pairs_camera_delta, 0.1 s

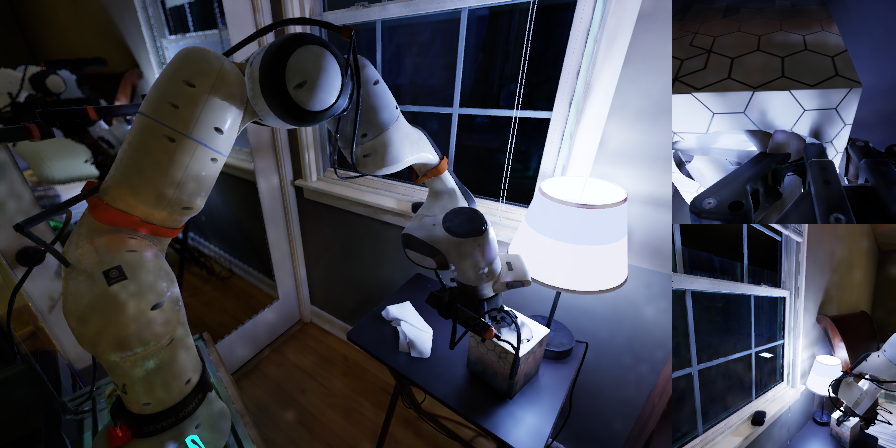R 356 226 765, 42 67 61, -54 -35 76, 14. Camera 686, -7 -88 -46

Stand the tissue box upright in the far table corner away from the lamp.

position x=-12 y=-34 z=-16 rotation rx=+0.0 ry=-0.1 rz=+0.1 grip=-14
